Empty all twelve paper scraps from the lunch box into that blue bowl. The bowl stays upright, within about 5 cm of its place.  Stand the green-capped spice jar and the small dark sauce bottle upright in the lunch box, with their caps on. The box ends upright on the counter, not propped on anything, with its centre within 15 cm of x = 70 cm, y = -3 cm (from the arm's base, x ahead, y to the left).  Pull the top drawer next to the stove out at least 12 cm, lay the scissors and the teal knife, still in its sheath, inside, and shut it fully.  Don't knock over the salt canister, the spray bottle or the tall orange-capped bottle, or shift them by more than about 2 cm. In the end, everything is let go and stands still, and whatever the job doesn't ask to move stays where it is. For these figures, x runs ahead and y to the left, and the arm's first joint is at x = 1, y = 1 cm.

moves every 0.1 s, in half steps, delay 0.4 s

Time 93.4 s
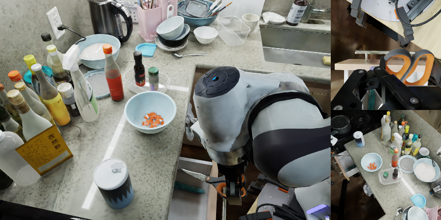C549 R546642305531595492480499402068e622506305

hold
hold
hold
hold
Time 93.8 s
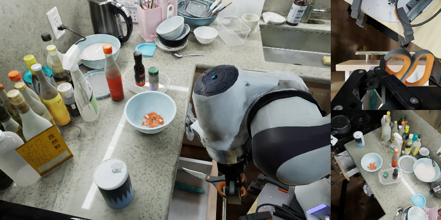C549 R546641305532594493479499402068e622506305

hold
hold
R500514500501500498490
R498526499500500496490
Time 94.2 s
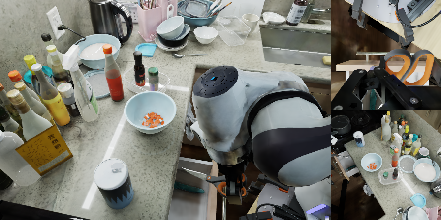C549 R546641305532594493480500402068e621506305

R496564500498500489490
R491596501496500483490
R475622503497500486490
R464638506496500488490
R447636510498500499490
R436630512501500509490
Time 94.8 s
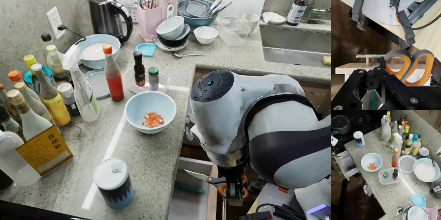C549 R547644305535593493480500402068e617506306

R419614516503500525490
R412598518507500537490
R408586519508500546490
R408578519509500550490
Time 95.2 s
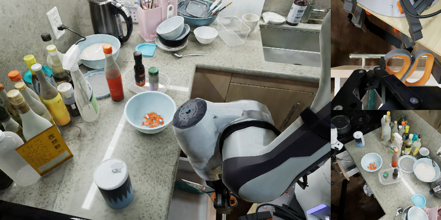C549 R544660306539592492480501402068e596508308

R422582515510500553490
R437590513510502553490
R464598506510502548490
R485604501507500543490
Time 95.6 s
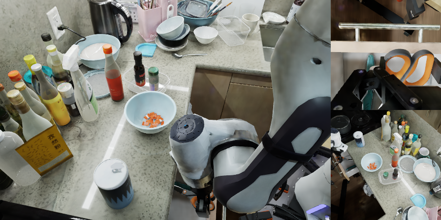C549 R530675309523597496480501402068e579514310

R496596500506500534490
R502584501505500526490
R500564504504502518490
R495546507504502512490
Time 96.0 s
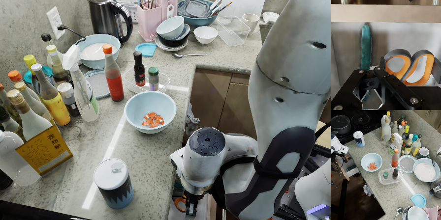C549 R520687311497600501479500402068e566522309

R490524509503502510490
R488508508502502507490
R491498507502502507490
R495494507502502507490
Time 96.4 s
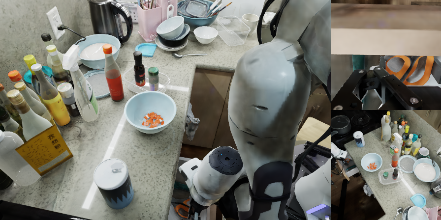C549 R521699310487599503480500402068e553534306

R500496506502502507521
R500496506502502507521
R502498505500502504521
R507498505501502503514
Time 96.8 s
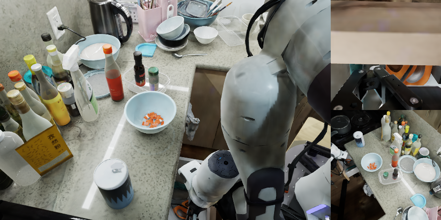C549 R520702310486599503480500402068e549538305

R508498501500500500505
R506498500
R503498497
hold
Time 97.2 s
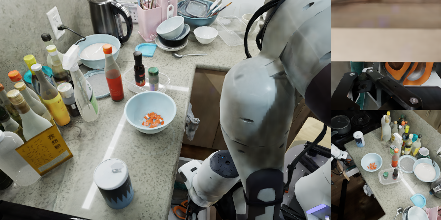C549 R519702311483599504479500402089e549539305

hold
hold
hold
hold
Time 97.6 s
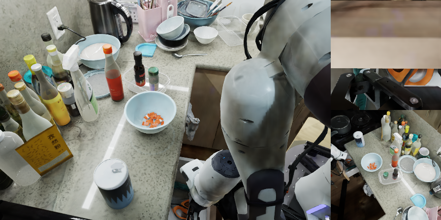C549 R520702311483599504479500402089e549539305

hold
hold
hold
hold
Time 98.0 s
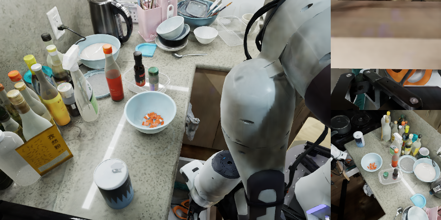C549 R520702311483599504479500402089e549539305

hold
hold
hold
hold
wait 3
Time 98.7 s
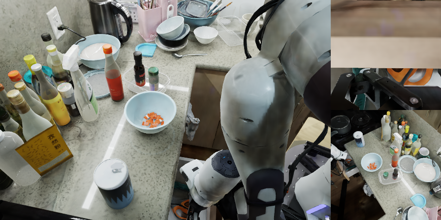C549 R519701311483598503479500402089e550538306

hold
R502488501
R502474501
R506442502501500498460
R507412503500500496460
R515378510498500489460
R522350517496500482460
R539348521496500477460
R554354522495500474460
R587388520494500472460
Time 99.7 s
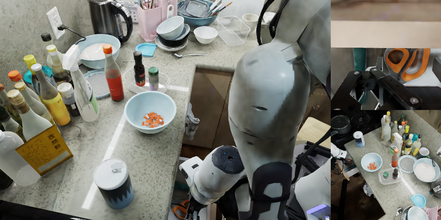C549 R519696311484599503480500402071e556532307

R611422516492500469461
R632456513493500467470
R643478511492500465479
R631494511492500469488
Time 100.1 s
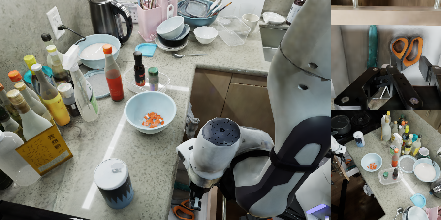C549 R525674314499600500479500402030e580514310

R614504511495502474500
R581528511496502483500
R559550509499502491500
R531578509500502500500
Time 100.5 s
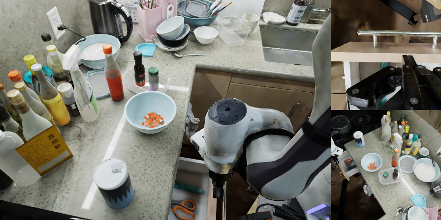C549 R543670316515599497480500402002e595508310

R509604510502502507500
R496612509502502507500
R493610508504502506500
R480588507
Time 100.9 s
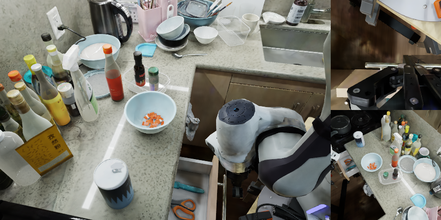C549 R557672317524597495480500402000e596508311

R467566509
R455546511500502504500
R449532511502502507500
R439524513502502511500
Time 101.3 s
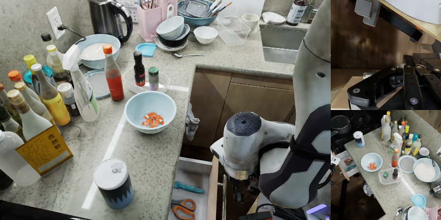C549 R559684317520598496480500402000e581513313

R432520515504502517500
R414520519506502524500
R395520522507502533500
R372522529509502540500
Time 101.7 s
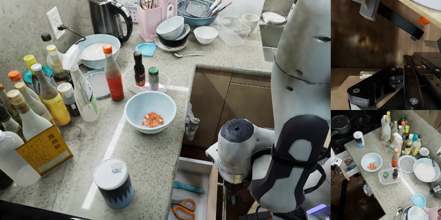C549 R556689318519598496480500402000e572518315

R358522532508502541500
R356524531508502541500
R358528530509502540500
R373532525507502537500
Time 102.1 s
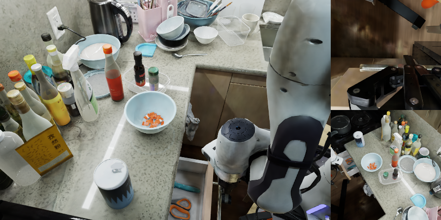C549 R548689320509600498480500402000e570520316

R390534519506500534500
R397528517505500532500
R402524516505500527500
R411522514503500520500
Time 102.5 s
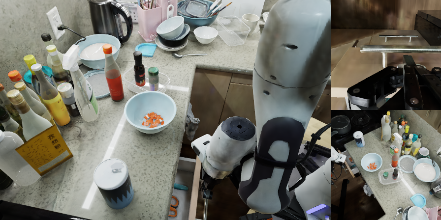C549 R531689324490599502479500402000e565524319

R419518512502498518500
R427516511501498513500
R434516509501498513500
R446514507500498511500
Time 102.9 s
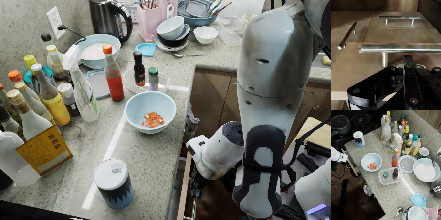C549 R521690326478597505479501402000e559529321

R456514505501498509500
R464514504501500509500
R469514503500500506500
R470514501500500506500
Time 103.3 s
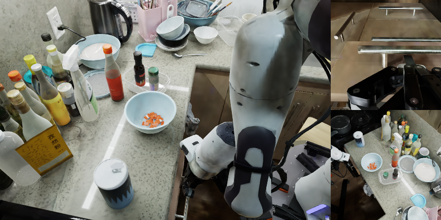C549 R515691327475597506479501402000e557531322

R470514501500500506500
R471514502500500506500
R478512502
R489508502
R497504503
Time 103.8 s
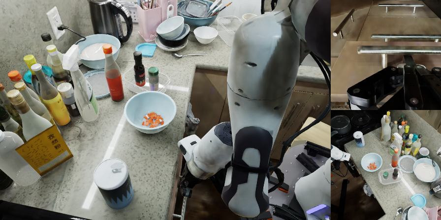C549 R513691327474596506479501402000e556532322

hold
R506496500
R506494500
R506494500
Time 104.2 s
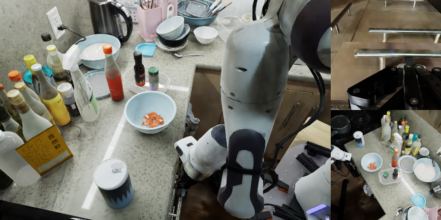C549 R509693328471595506480500402000e554535323

R506494500
R506494500
R506494500
R507494498
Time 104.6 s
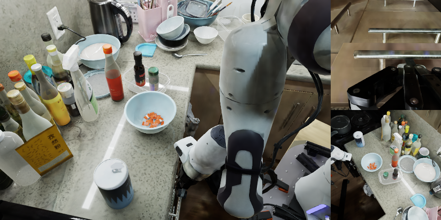C549 R509694328471595506479500402000e553535323

R505494498
R505494498
R510484497
R512474496
R519460494500498496500
R524450492498498493500
R544458487498500489500
R558470483497500486500
R570484479496500483500
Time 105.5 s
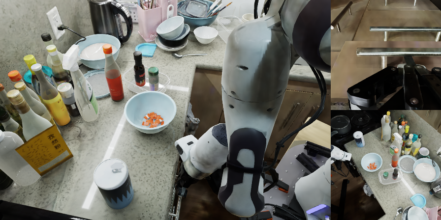C549 R509691328470595507479500402000e555534323

R578496476494500481500
R562514478496500483500
R545526483497500486500
R522542487498500489500
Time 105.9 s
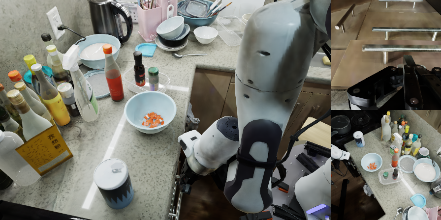C549 R513686328472596506479500402000e561528321

R506556489497500490500
R499560491497500490500
R493560495498500493500
R484548498499500497500
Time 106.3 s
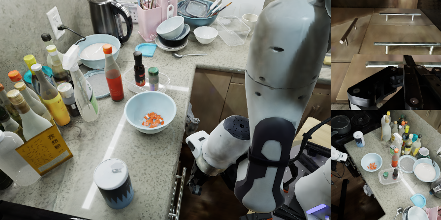C549 R521686327478597505479500402000e563526321

R476536502501500503500
R466526504502500507500
R461522507503500510500
R459522506502500511500
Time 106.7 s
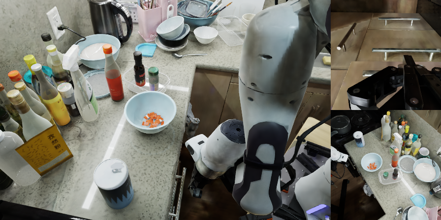C549 R522690326480598504479500402000e560528321

R459522506502500511500
R455522506502498511500
R448522508503500510500
R448520508502500507500
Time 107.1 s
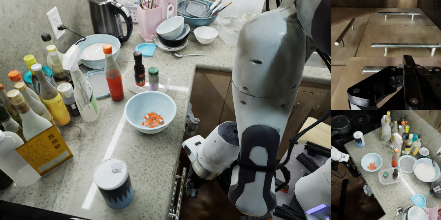C549 R518691326477597505479500402000e557531322

R450520507
R460520504
R469520503
R476520502
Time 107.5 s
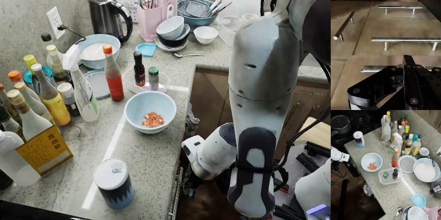C549 R515691327473596506479500402000e556532323

R480522501
R485520501
R489518500
R489510500
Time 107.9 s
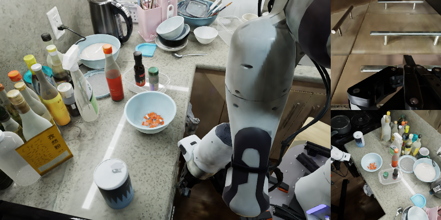C549 R512691328471596506479500402000e555533323

R493500502
R495492502
R497488503
R497488503
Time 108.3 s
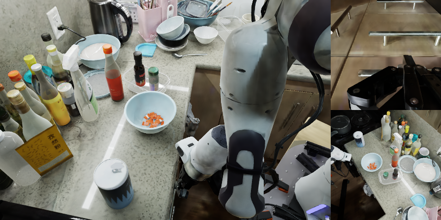C549 R510695328472596506478499402000e553536323

R497488503
R497488503
R497488503
R497488503
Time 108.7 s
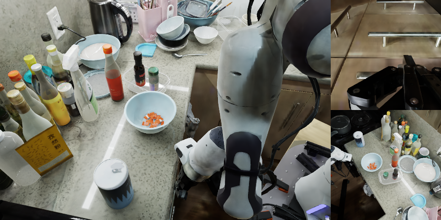C549 R510696327472596506479500402000e552537324

R497488503
R506486500500500500500
R516486497500500496500
R541482492497500486500
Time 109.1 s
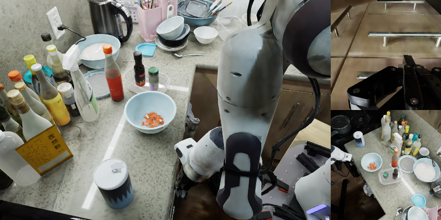C549 R510696328472596506479500402000e552537323

R565478486495500474500
R576460480492498469540
R587444473491498467540
R587408469492498469540
R585378468494500470540
R583350467494500472540
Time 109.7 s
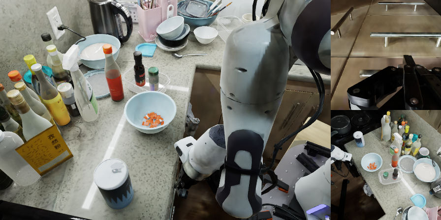C549 R511693328475597506479500402002e555533322

R581330460493500474540
R582336454491502478540
R588350460491504478540
R586382475495506479533
